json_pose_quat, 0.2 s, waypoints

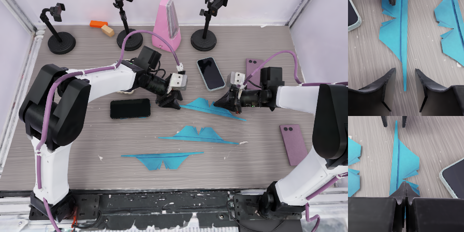R 344 -179 35, 19 90 -39, 98 -20 0, 0. L 349 -41 35, -18 -84 -51, -98 20 3, 33. Camera 15 -13 709, 38 -1 -92, 0 -100 1
{"right": {"position": [0.344, -0.179, 0.035], "rotation": [0.348, -0.646, -0.527, -0.429], "gripper": 0.000}, "left": {"position": [0.349, -0.041, 0.035], "rotation": [0.391, 0.556, -0.667, 0.305], "gripper": 0.033}}

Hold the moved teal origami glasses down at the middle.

{"right": {"position": [0.344, -0.180, 0.041], "rotation": [0.365, -0.640, -0.515, -0.437]}, "left": {"rotation": [0.391, 0.555, -0.667, 0.305], "gripper": 0.032}}
